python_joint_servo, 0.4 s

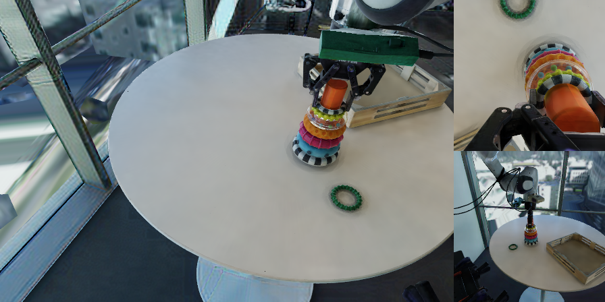R joints 2 26 5 -111 -2 137 49, 616 74 146, -1 1 -100, 64 77 0, 61. Camera 276 494 524, 61 -33 -72, -47 -88 0
arm.servo_j([0.043, 0.457, 0.079, -1.937, -0.026, 2.384, 0.859])
arm.gripper.move(0.061)

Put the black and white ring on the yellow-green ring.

arm.servo_j([0.050, 0.504, 0.071, -1.935, -0.042, 2.439, 0.866])
arm.gripper.move(0.020)
